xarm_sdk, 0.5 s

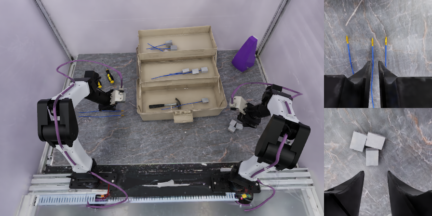R 274 -374 73, 22 39 -89, 95 -30 10, 39. L 344 251 63, 13 -57 -82, -99 -5 -12, 10. Camera -166 -18 943, 50 3 -86, 2 -100 -2
right.set_servo_cartesian([273.5, -373.6, 72.6, 173.5, -25.9, 75.3])
right.set_gripper_position(372)
left.set_servo_cartesian([344.0, 251.3, 63.1, -171.5, -34.5, -92.2])
left.set_gripper_position(96)

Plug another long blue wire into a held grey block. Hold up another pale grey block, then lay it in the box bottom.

right.set_servo_cartesian([273.2, -373.5, 72.3, 173.5, -25.9, 75.3])
right.set_gripper_position(363)
left.set_servo_cartesian([329.8, 252.6, 57.7, -175.4, -35.4, -89.8])
left.set_gripper_position(94)
